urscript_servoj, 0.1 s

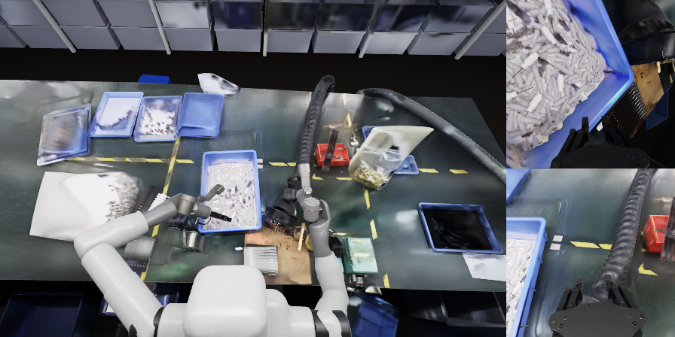R joints 14 23 -10 -104 36 59 -14, 572 -229 220, 81 11 -58, 14 -99 0, 33. L joints -90 49 118 -97 -126 39 3, 388 87 138, 3 -58 -81, -39 -76 53, 20. Camera 79 -34 1234, 47 0 -88, 2 -100 0
servoj([0.2522, 0.3973, -0.1705, -1.8199, 0.6214, 1.0289, -0.2459]) # right
rq_move(139) # right
servoj([-1.5722, 0.8636, 2.0515, -1.6941, -2.2069, 0.6779, 0.0444]) # left
rq_move(183) # left

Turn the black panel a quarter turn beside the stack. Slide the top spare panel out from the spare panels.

servoj([0.2578, 0.4254, -0.1927, -1.8188, 0.6845, 1.0104, -0.2892]) # right
rq_move(140) # right
servoj([-1.5314, 0.8837, 2.0312, -1.6194, -2.2980, 0.6357, 0.0214]) # left
rq_move(180) # left
